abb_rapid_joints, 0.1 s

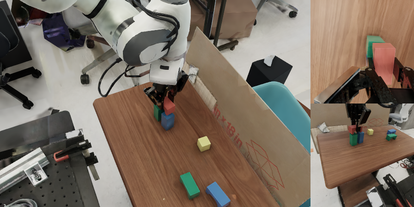R joints 19 31 -5 -112 4 143 88, 600 156 85, -1 2 -100, 97 22 0, 30. Camera 373 -326 727, 24 59 -77, 93 -38 0
MoveAbsJ [18.7,30.9,-4.7,-112.1,4.0,142.9,88.2], vmax, fine, tool0;
g_MoveTo 29.9;

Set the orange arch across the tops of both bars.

MoveAbsJ [19.5,29.5,-5.5,-112.8,1.9,142.3,90.1], vmax, fine, tool0;
g_MoveTo 0.3;
